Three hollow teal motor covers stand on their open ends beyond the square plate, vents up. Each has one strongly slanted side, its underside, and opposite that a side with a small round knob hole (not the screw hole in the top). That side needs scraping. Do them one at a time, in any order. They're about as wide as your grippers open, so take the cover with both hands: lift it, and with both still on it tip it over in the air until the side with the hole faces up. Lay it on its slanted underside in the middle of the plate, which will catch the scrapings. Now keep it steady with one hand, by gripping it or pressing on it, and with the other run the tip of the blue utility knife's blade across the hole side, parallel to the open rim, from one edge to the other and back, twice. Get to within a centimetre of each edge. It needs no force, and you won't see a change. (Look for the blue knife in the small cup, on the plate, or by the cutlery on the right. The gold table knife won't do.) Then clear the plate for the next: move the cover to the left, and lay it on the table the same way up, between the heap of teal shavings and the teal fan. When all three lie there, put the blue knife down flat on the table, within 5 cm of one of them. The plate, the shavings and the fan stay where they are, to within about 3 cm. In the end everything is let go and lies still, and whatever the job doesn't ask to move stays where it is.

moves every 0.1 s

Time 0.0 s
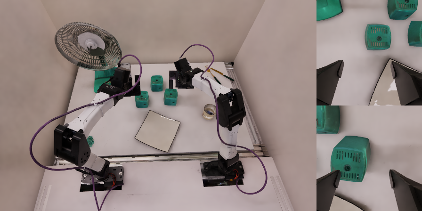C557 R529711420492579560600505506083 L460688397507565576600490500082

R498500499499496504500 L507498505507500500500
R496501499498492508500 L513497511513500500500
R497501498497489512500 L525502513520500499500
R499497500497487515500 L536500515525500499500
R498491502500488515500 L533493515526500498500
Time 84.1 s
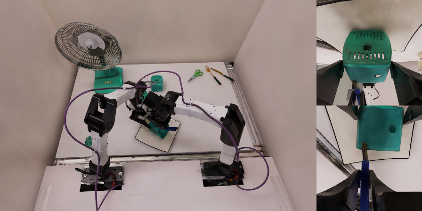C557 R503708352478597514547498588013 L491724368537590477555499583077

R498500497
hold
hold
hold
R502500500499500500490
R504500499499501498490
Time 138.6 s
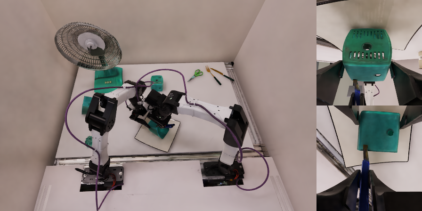C557 R501706353472595516548499588013 L491723368539588474556500583077

R495499491500497501490
R496500492
R496500492
R500500498499500501490
R503500504500502501490
R507499512500504501490
R510499519500507501490
R514499523500508501490
R514499523501509501490
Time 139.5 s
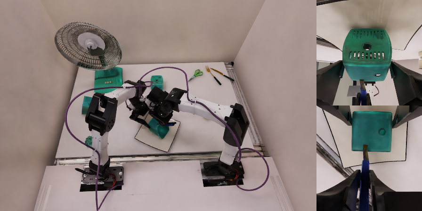C557 R503706357472595517553501585013 L491723368539588474556500583077

R512499518501507500490
R510499514501505500490
R509499512501505500490
R509499511501504500490
R509499510501504500490
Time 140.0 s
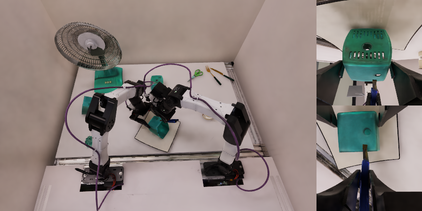C557 R507706361473595518558501582013 L491723368539588474556500583077

R507499508501503500490
R507499508501503500490
R507499508501503499490
R506498507501503500490
R504498506
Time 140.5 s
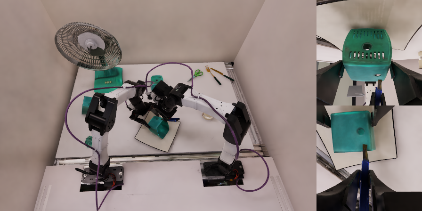C557 R508706363473595518560501580013 L491723368539588474556500583077

R503498505
R502498504
R501498503
R501498503
R501498503
R501498503
R501498503
R500498502
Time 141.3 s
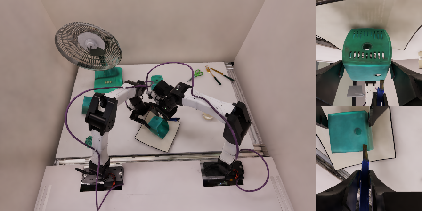C557 R509706364474595519561501580013 L491723368539588474556500583077

R500498501
R499498501
R499498501
R499498500
R499498500
R499498500
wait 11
R501494499 L500498500
R503490498500500499490 L500495500
R505482497 L499485499
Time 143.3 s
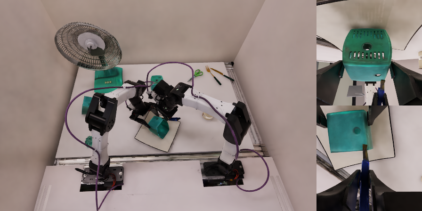C557 R509705364475595519561500579013 L491723368539588474556500583077

R506475496 L498474498500501501490
R506473496501499502490 L497468499507506501490
R508474495502497504490 L496463500513512500490
R510477494503495507490 L494461500518517499490
R510479495504494509490 L493456499521521498490
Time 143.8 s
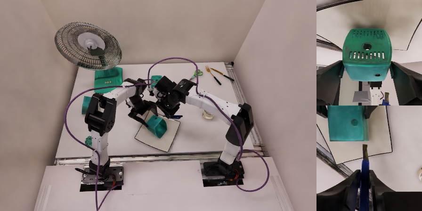C557 R511697363472594521560500580013 L489721368533592477563497578077

R510486498504492510490 L490453501523523499490
R508496500504491510490 L488453502523524500490
R502504506503490510490 L483456503522525502490
R497508510504490511490 L481458504520525503490
R493509516505489512490 L477460506519526505490
